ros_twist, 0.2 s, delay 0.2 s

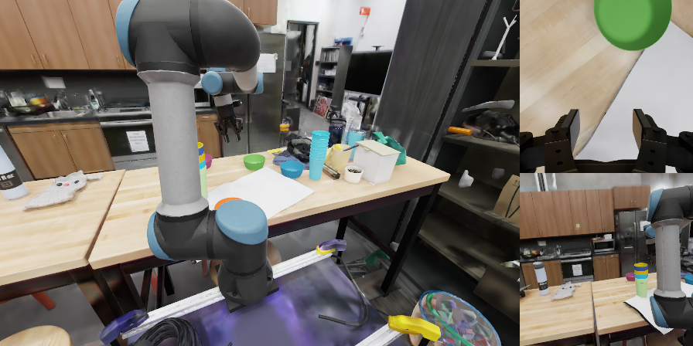R 546 -162 190, -12 -14 -98, -65 -73 18, 45. Camera -360 127 520, 79 -38 -48, -43 -90 0

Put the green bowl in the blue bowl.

twist: {linear: {x: 0.078, y: -0.075, z: -0.107}, angular: {x: -0.05, y: 0.06, z: 0.00}}
gripper: {position: 0.031}
